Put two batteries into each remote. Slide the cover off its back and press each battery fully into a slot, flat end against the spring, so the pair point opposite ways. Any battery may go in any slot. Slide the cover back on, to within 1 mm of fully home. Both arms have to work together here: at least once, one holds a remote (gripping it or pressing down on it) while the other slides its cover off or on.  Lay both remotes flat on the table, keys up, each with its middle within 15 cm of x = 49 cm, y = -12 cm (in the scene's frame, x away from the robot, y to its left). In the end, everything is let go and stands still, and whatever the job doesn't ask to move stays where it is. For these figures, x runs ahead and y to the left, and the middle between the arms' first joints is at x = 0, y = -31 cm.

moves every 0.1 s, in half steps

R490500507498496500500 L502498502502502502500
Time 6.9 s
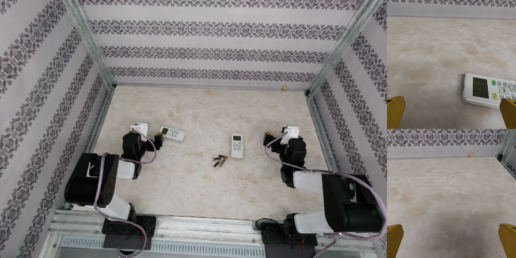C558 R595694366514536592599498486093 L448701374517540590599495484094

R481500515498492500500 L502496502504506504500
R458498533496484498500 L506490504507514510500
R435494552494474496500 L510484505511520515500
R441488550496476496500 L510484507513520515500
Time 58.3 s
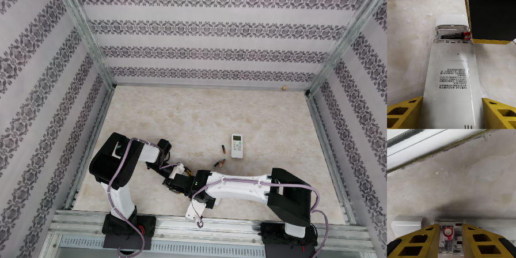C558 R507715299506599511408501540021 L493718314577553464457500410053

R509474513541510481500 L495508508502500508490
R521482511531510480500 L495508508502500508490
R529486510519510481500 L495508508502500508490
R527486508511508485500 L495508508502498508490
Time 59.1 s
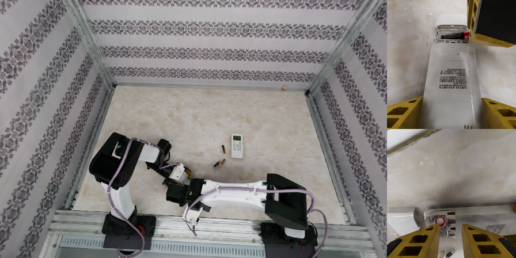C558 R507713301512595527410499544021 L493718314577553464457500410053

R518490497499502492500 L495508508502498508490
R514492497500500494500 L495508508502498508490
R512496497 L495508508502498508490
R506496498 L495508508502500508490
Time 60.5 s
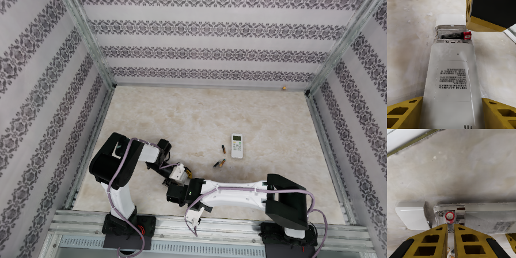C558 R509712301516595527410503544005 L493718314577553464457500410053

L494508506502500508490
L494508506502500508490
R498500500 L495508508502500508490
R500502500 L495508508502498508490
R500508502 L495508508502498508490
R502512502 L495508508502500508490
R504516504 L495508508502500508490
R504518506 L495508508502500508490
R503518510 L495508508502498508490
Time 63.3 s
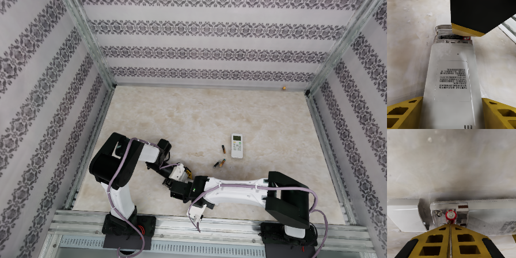C558 R511715304515595529410501544000 L493718314577553464457500410053

R506524504 L495508508502500508490
R506524502 L495508508502500508490
R504520500 L494508506501498508490
R502518498 L495508508502498508490
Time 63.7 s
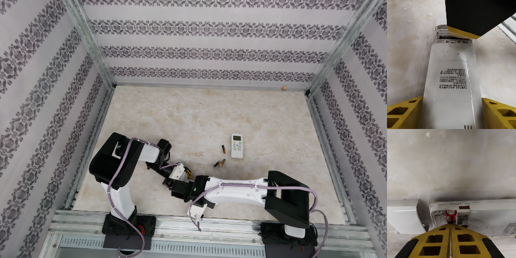C558 R512716305514595529410500544000 L493718314577553464457500410053

R502516500 L495508508501498508490
R502512500 L495508508502500508490
R502514498 L495508508502500508490
R502512498 L495508508502498508490
R502512498 L495508508502498508490
R502512498 L495508508502498508490
R502512498 L495508508502500508490
R502512498 L495508508502500508490
R502512500 L495508508502498508490
R502512498 L495508508502498508490
R502512498 L495508508502498508490
R500500500 L495508508502500508490
R500488500 L495508508502500508490
R500482500 L495508508502500508490
R500476502 L495508508502498508490
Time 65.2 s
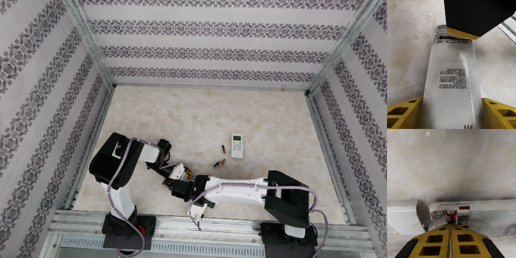C558 R512716305514595528410500544000 L493718314577553464457500410053

R500462504496502498514 L495508508502498508490
R502450508492502499506 L495508508502498508490
R507434516484504499500 L495508508502500508490
R511426521476508500500 L494508506502500508490
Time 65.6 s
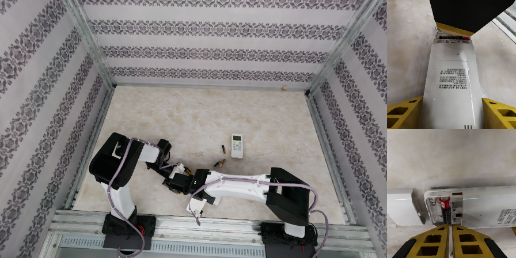C558 R511713307514596524411501546002 L493718314577553464457500410053

R518426531466510502509 L495508508502498508490
R526430532460512505509 L495508508501498508490
R530446530454512507509 L495508508502498508490
R532460524450510509500 L495508508502500508490
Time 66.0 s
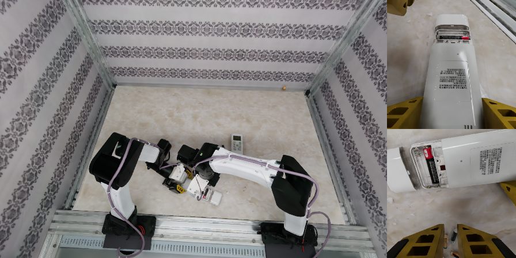C558 R514705319509599506417504556013 L493718314577553464457500410053

R529470522451510515500 L495508508502500508490
R525474522451510521500 L495508508502500508490
R522476525454510527500 L495508508502498508490
R516480529458510531500 L495508508502498508490
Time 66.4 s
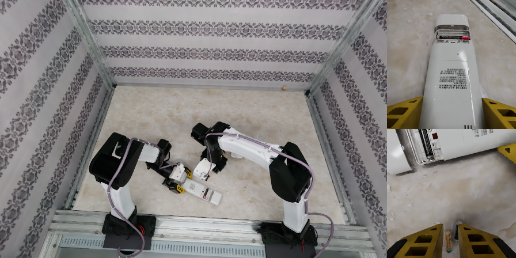C558 R519706328498599485423508563014 L493718314577553464457500410053

R516488531460510535500 L495508508502498508490
R514492527466510536500 L495508508502500508490
R505486514474506530500 L495508508502500508490
R497486510482502527500 L495508508502500508490
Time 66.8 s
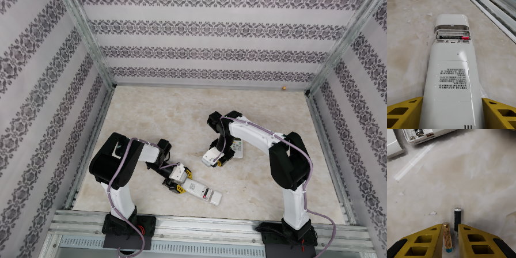C558 R524709335483594472428507569014 L493718314577553464457500410053

R493486508485500523500 L495508508502498508490
R493490510487502521500 L495508508502498508490
R495488514491502519500 L495508508502498508490
R493484516495502516500 L495508508502500508490
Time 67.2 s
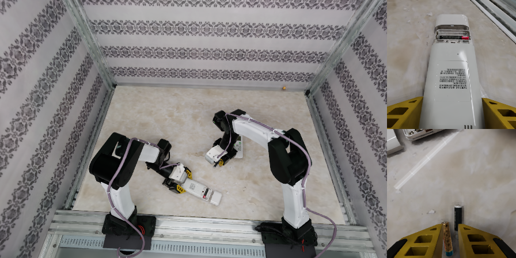C558 R526711336476591467429507570014 L493718314577553464457500410053

R491482513499500516500 L495508508502500506490
R489482513499500514500 L495508508502500508490
R491484513499500512500 L495508508502498508490
R490484507497500510500 L495508508502498508490
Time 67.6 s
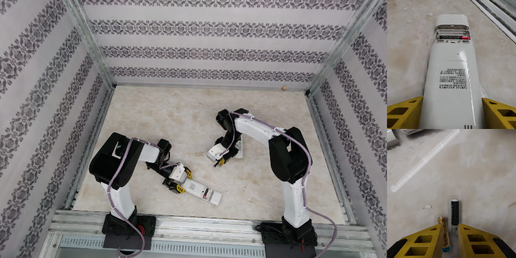C558 R527712338472590466429505570014 L493718314577553464457500410053

R490484507499500508500 L495508508501498508490
R490482507501500508500 L495508508502500508490
R488480505500500506500 L495508508502500508490
R488480503500500506500 L495508508502498508490
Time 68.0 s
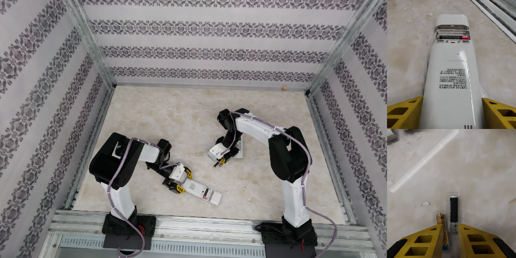C558 R528713339471590466429504571014 L493718314577553464457500410053

R488478499 L495508508502498508490
R488478499 L495508508502498508490
R488478499 L495508508502500508490
R488478499 L495508508502500508490
R490480499 L495508508502500508490
R492482497 L495508508502498508490
